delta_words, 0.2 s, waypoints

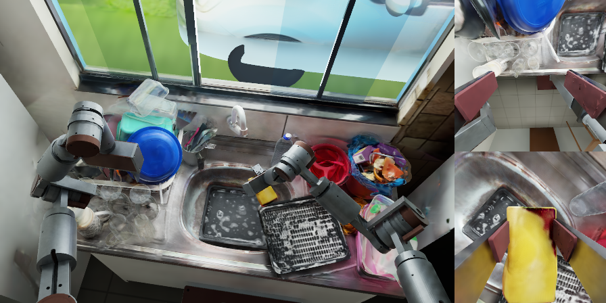R 112 1178 565, -17 92 35, 85 -4 53, 47. L -302 939 472, 0 100 0, 99 0 -16, 84. Camera 1299, 0 86 51, 100 0 0

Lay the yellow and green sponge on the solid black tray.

R left 55 down 31 near 23 ccw 2 tipleft 1 close 17 L right 0 tipaway 0
